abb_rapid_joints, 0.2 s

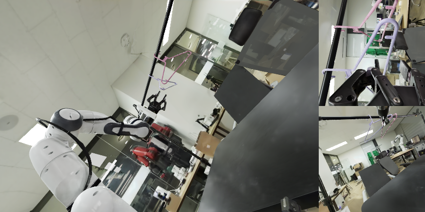R joints -8 9 35 -113 -109 111 32, 710 116 571, 80 -59 2, 1 -2 -100, 44. Camera -54 -561 353, 68 71 19, 47 -23 -85
MoveAbsJ [-7.6,8.8,35.0,-113.0,-109.5,110.9,31.9], vmax, fine, tool0;
g_MoveTo 44.0;

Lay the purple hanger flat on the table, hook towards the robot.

MoveAbsJ [-9.3,13.8,33.1,-107.2,-112.7,114.9,30.8], vmax, fine, tool0;
g_MoveTo 43.5;
